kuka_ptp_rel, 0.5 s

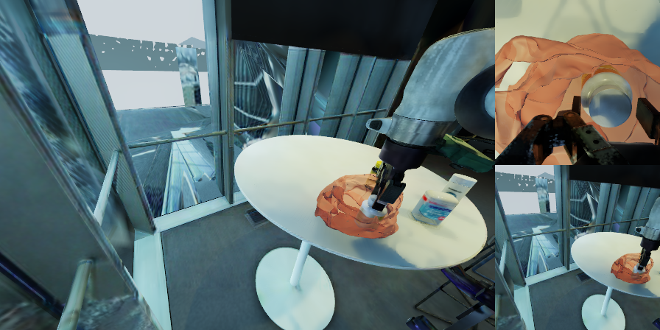R joints 5 8 -1 -141 -2 148 -21, 480 28 96, 0 0 -100, -44 90 0, 59. Camera 381 499 383, 73 -47 -49, -53 -85 2

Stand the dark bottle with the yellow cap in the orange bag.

PTP_REL {A1 -3.89, A2 -2.77, A3 -2.76, A4 5.95, A5 0.26, A6 -8.79, A7 -0.54}
GRIP(59.0)
